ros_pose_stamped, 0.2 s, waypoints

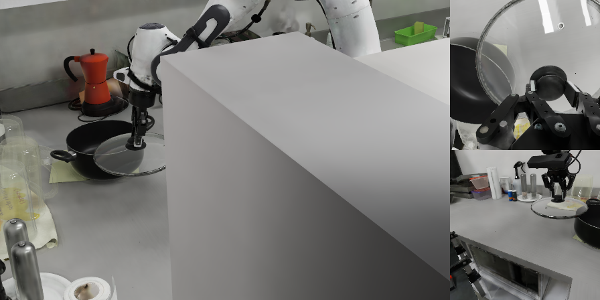R 615 -172 182, 18 1 -98, -13 99 -1, 47. Camera 570 1456 1025, -11 -87 -48, -99 13 0
pose: {position: {x: 0.6151, y: -0.1719, z: 0.1818}, orientation: {x: -0.065, y: 0.994, z: 0.000, w: 0.092}}
gripper: {position: 0.0466}

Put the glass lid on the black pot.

pose: {position: {x: 0.6725, y: -0.2441, z: 0.1891}, orientation: {x: 0.004, y: 0.996, z: 0.001, w: 0.094}}
gripper: {position: 0.0063}
